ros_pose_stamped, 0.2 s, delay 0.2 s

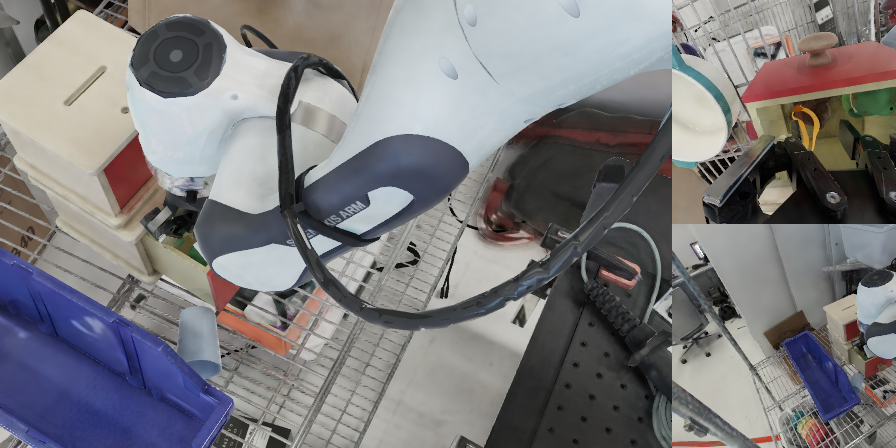R 710 53 73, 18 -13 -98, 27 96 -8, 43. Camera 356 389 864, 25 -43 -87, -87 -49 0
pose: {position: {x: 0.7102, y: 0.0527, z: 0.0727}, orientation: {x: 0.130, y: 0.986, z: -0.051, w: 0.096}}
gripper: {position: 0.0433}

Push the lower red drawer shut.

pose: {position: {x: 0.6888, y: 0.0522, z: 0.1250}, orientation: {x: 0.126, y: 0.986, z: -0.052, w: 0.094}}
gripper: {position: 0.0435}
